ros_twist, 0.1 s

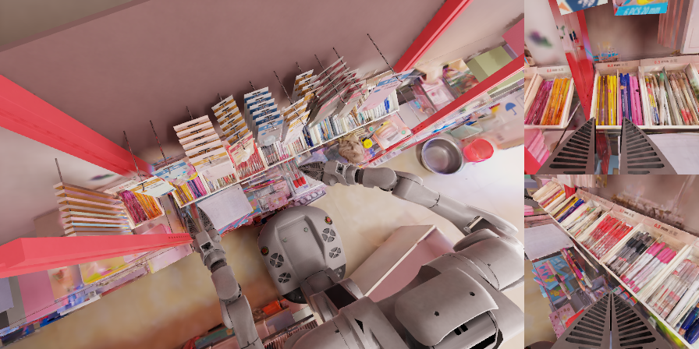R 421 -56 328, 56 57 -59, 76 -64 10, 0. L 429 426 348, 90 14 -41, 10 -99 -12, 39. Camera 251 209 1310, 21 -10 -97, -41 -91 0

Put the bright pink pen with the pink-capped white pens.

right_twist: {linear: {x: -0.014, y: 0.125, z: -0.054}, angular: {x: -0.44, y: 0.33, z: 0.80}}
right_gripper: {position: 0.000}
left_twist: {linear: {x: 0.000, y: 0.000, z: 0.000}, angular: {x: 0.00, y: 0.00, z: 0.00}}
left_gripper: {position: 0.040}
